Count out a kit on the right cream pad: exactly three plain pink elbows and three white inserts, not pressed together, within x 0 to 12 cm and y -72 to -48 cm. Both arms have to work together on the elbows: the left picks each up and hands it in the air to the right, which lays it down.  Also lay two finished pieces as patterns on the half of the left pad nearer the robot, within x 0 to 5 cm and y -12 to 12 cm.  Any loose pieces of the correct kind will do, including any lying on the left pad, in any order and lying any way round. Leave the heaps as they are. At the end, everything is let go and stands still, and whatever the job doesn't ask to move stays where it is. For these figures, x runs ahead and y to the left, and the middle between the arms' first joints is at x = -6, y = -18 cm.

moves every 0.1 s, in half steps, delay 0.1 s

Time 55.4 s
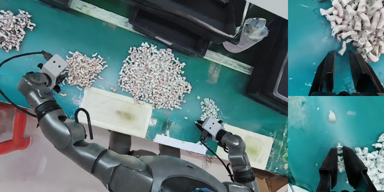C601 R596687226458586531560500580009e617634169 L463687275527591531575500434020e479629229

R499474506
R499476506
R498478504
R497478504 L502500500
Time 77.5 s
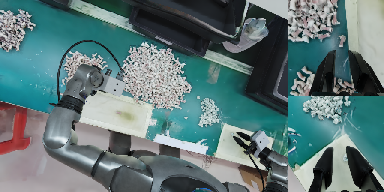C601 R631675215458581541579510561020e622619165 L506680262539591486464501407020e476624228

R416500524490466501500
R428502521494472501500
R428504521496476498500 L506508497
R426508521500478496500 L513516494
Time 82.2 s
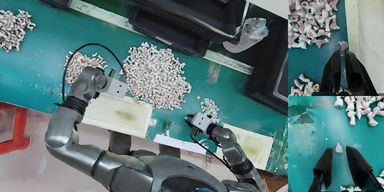C601 R584686231454584527551500586020e620635180 L509683261538592486463501407007e476625228

R500512500 L502482502
R500510500 L500484502
R500506500 L500488502
L500492500
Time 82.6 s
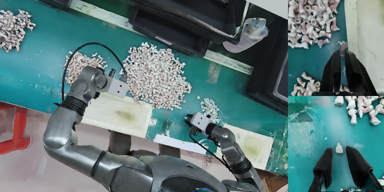C601 R584687231454584527551500586020e620635180 L509681261538591486463501407007e476624228

L500494500
L500494502
L500496502
hold
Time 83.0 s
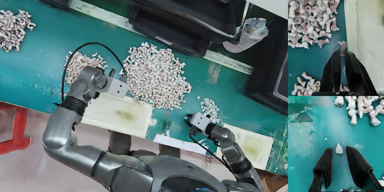C601 R584687232454584527551500586020e620635180 L509680261538591486463501407007e476624228

hold
hold
hold
R502502498500500500486 L492494485495490489500
R502502498500502500486 L486490469489482477500
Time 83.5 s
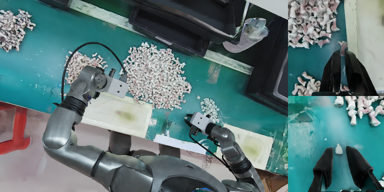C601 R584687232454584527551500586017e620635180 L509680261539591485464500407007e475623227

R502500498500502500492 L481486456486476469500
L483484456488474465500
L477486446493480477500
L475488441501486488500
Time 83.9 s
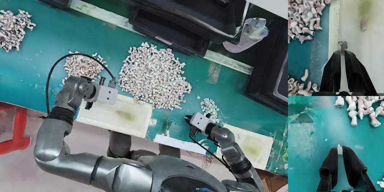C601 R584687232453584528550499586009e620635180 L504679251553583483477495403007e472620221

L477488440503494496500
L492490469505498495500
R500486500 L495498476511504507500
R500476500 L488506471514510518500
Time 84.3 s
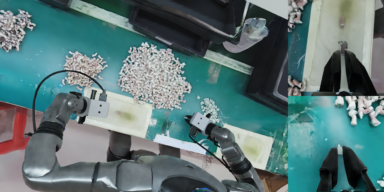C601 R584687231454584528551500586009e620635180 L500678242556582486481496402007e469612215

R498472500 L483512462511512523500e496470480
R492468503 L492518483512512517500e498496484
R493470505 L497524494512508515500
R493472505 L493530489506508515500
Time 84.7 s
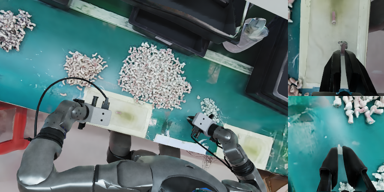C601 R585684231456585528552500585009e621634180 L498679238546588489476501403007e468608213

R493474505 L492530481502504514500
R495480507 L492522483499502510500
R495486507 L492520483497500506500
R495490507 L494518487
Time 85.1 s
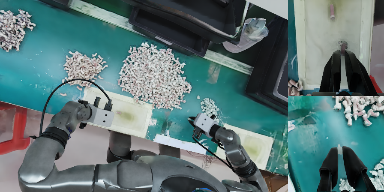C601 R585681231455585527553500585009e621633180 L498682238540591490472502404007e468610213

R495490507 L494520487
R495492507 L492522483
R495492507 L490522483
R497494504 L490516483
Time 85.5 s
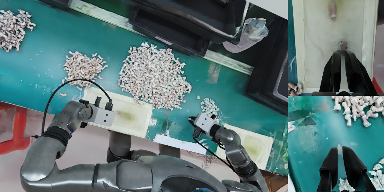C601 R585681231455585528552500585009e621633180 L499684238540591491472503404007e468612213

R496496502 L492512483
L494508485
L494508485
L494506487
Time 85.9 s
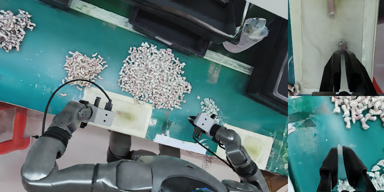C601 R584680232455584528552499586009e622633180 L498685238540591491472502404007e468613213

L494506487
L497506488
L497504492
L500502496
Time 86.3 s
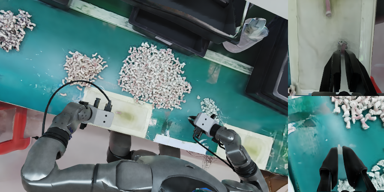C601 R584680232454584528552499586009e622633180 L498686237539591490473501404007e468613213

hold
hold
R527496487494504501500 L500500500500500500515
R553494473488510503500 L500500500500500500515
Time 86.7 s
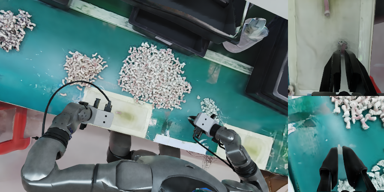C601 R585680231454584528552500586009e622632179 L498686237539591489473501404009e468613213

R575490467487514506500 L500500500500500500510
R553488486495510505500
R555488487496510502500
R562490480494514503500
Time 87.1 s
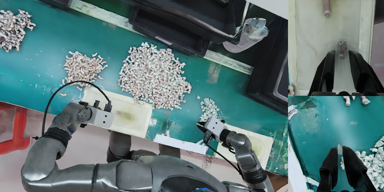C601 R594680226454585524557507582009e623626173 L498686236539591489473501404020e468613213

R581492468490518501500
R557490487498512500500
R559490489502512498500
R566494480502514498500
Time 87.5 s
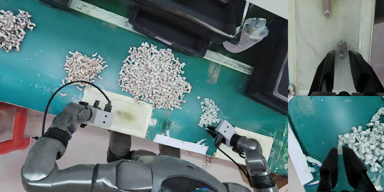C601 R604679221454586523563512577009e623621168 L498686236539591489473501404020e468613213

R583496468500518496500
R561492485502512496500
R561492485505512495500 L500494500
R568494476507516495500 L502490500
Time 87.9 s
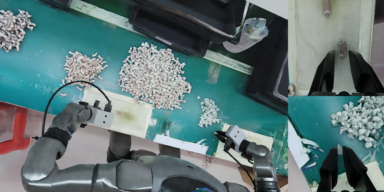C601 R614679216457586526568512572009e621618164 L497686236539591489473500404020e468612213

R585496466507520493500 L504484503
R564494478507514493500 L505486509
R564498478509514491500 L511482509503498496500
R567504470509518491500 L515478508501498494500
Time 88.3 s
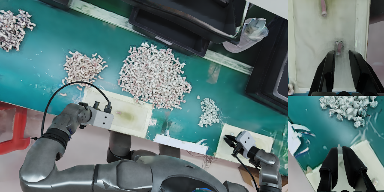C601 R624678212461586534575508566009e619618161 L497685235538592488472500404020e468611213

R574506465509520491500 L517474510501498494500
R561518471509516493500 L532476514501494490500
R544528479507512493500 L540478515498492486500
R528534483503510496500 L542482513498492486500
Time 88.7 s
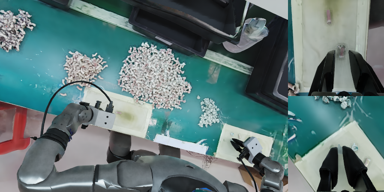C601 R633680208467584543581502559009e617621159 L500681236542590489474501404020e468609213

R516528482500506496500 L537488508497492488500
R512518484 L531496502497494490500
R509512489 L527498503497494490500
R509510491 L520500500497496492500
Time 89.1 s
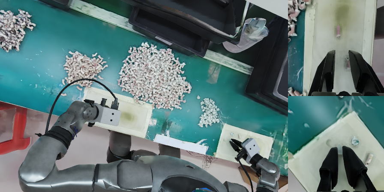C601 R635684206469584544582500557009e617624160 L506679238548587490477502403020e468610214

R507508491 L518498500497496494500
R507508491 L516498500497496494500
R507508491 L516498502497496494500
R507508491 L516498502497496494500
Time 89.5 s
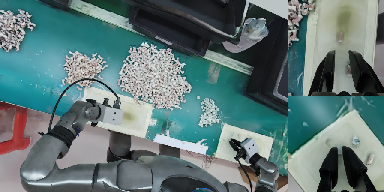C601 R635686206469584544582500557009e617625160 L509679239551586490479501402020e469611214

R507506491 L514498500
R507504491 L510498499
R507502491 L506498499
R507502491 L504498502
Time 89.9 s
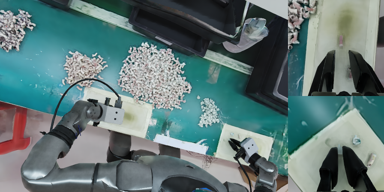C601 R635686206469584544582500557009e617625160 L510680239552585490480501402020e469612214

R507500493 L504496502
R505500493 L504496502
R503500496 L504496502
R504500498
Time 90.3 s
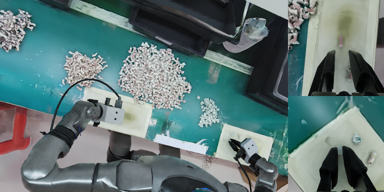C601 R635687206470585544582500557009e617625160 L510679238553584490481500402020e469612214

hold
hold
hold
hold
R500498500500500500509
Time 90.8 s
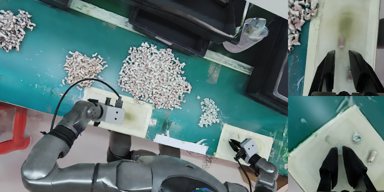C601 R636687205470585544583500556009e617625160 L511679239553584490481501402020e469612214

R500498500500500500509
R500500500500500500506
hold
hold
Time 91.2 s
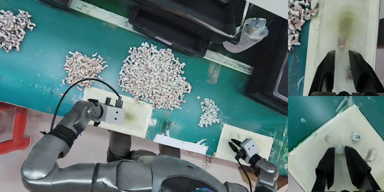C601 R636687205471585544583499556016e617625160 L511679239553584490481501402020e469612214

hold
R496480502498498502500
R493462505498496502500
R470448522495488509500
R452448536492480515500
R448456538490480515500
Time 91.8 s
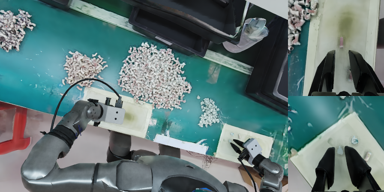C601 R634681207467586540580503560016e618621160 L511679239553584490481501402020e469612214

R440470535490480515500
R432480540492480515500
R425486545492478515500
R447494525491486513500
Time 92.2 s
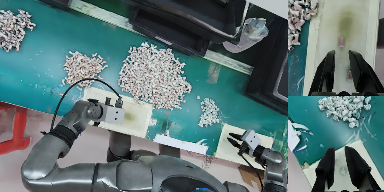C601 R624675214456585530570511570016e621617164 L511679239553584490481501402020e469612214

R444498523493488511500
R439500527495488509500
R424498541497484508500
R445502525497488506500
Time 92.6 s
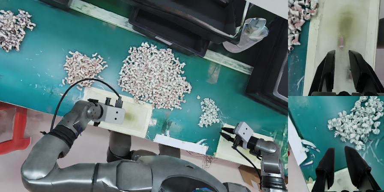C601 R614674221449583524563517576016e624618169 L511679239553584490481501402020e469612214

R444506523498490504500 L508508499
R439508527500490500500 L516516496
R426506539504488500500 L519524492500502498500
R446508521500492500500 L511520489
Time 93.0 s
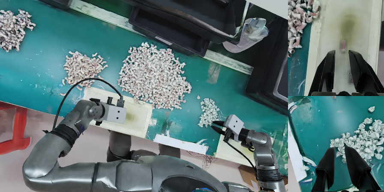C601 R604674227447582522558516580016e625621174 L513680239554584491481501402020e469614214

R448514518502494498500 L503520492
R443516529505494493500 L498520496
R430516539509492491500 L498522498
R448516522505494491500 L498518496
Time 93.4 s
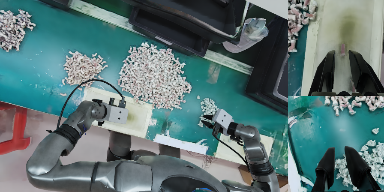C601 R594675233447582522554513583016e625626180 L514683239555583490481501402020e469617214

R457518513505494491500 L497514494
R464516516507496491500 L500510496
R462512521509494493500 L500508498
R470510516507496493500 L500508498
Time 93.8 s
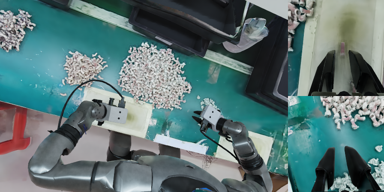C601 R587678236450583524553508584016e623632185 L514685238554584490481501402020e470619214

R475508513505496493500 L500506498
R477506513505496495500 L502506498
R481504510505496495500 L502504498
R483502510506496497500 L500504498
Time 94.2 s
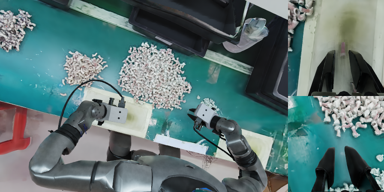C601 R583680238452584525552504585016e622634189 L514685238554583490481501402020e470620214

R483500510506496497500 L500504498
R483500510506496497500 L500506498
R483500510504496498500 L502504498
R485500510
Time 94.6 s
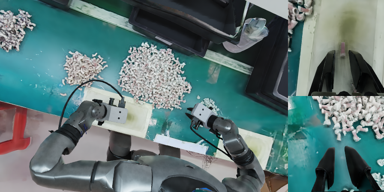C601 R581681239454585526552502585016e621636190 L514686238554583490480501402020e470620214

R489498507
R495498505
R495496505
R495496507
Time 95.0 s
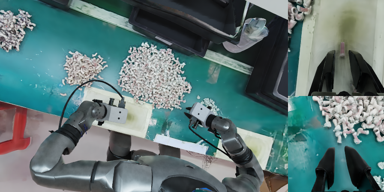C601 R580681239454585526552502586016e620636191 L514686238554584490480501402020e470620214

R495496507
R497496504
R496498502
hold
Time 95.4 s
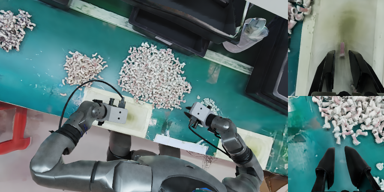C601 R580681240454585526551501586016e620636192 L514686238554584490480501402020e470621214

hold
hold
hold
L500500500500500500485
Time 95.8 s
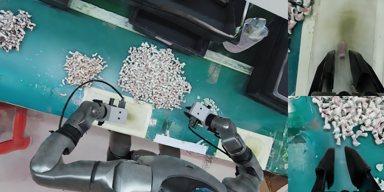C601 R580681240454585526551501586016e620636192 L514686238554583490480501402020e470621214

L500500500500500500485
L500500500500500500493
hold
hold
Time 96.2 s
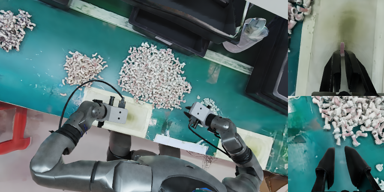C601 R580680240454585526551501586016e620637192 L514686238554583490480501402007e470620214

hold
R494512503 L500490500
R491522507502502500500 L500482500
R489528509 L500476500
R493526507 L502478504
R496522502 L503480506
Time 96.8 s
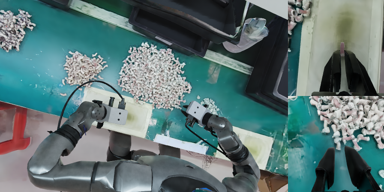C601 R578683242454584528551500586016e618638192 L513684237553584489479500402007e469618214

R500516500 L503482506
R502512500 L502482504
R502512500 L502484504
R502512498 L502484504
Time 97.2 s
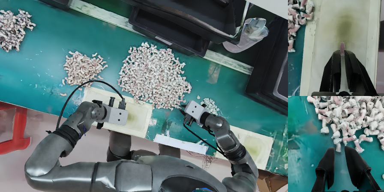C601 R578686242454584528551500586016e618639193 L514681237553584489479501402007e469615214

R500512496 L500484504
R500510496 L500486504
R500508496 L503490506
R502506498 L503496506
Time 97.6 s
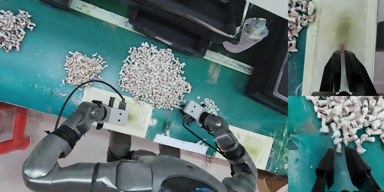C601 R578687242454584528551499586016e617640192 L514679237553584489479501402007e469613214

R502504498
R500504496
hold
hold
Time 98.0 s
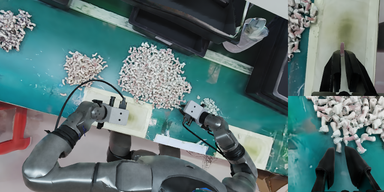C601 R578687242454584528551500586016e617640192 L514679238554584490479501402007e469613214

hold
R500502498500500500490
R500502498498500500489
R502502500500500498495
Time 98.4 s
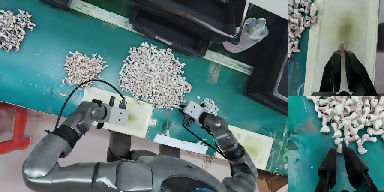C601 R577687242454584528551500586009e617640192 L514679238554584490480501402007e469613215

hold
hold
hold
R502492500
R502482500
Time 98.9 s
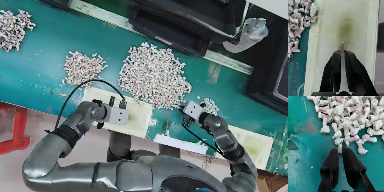C601 R577687242454584528551500586007e617640192 L514679238554584490480501402007e469613215

R502484500
R498486504
R497490506
R499490506
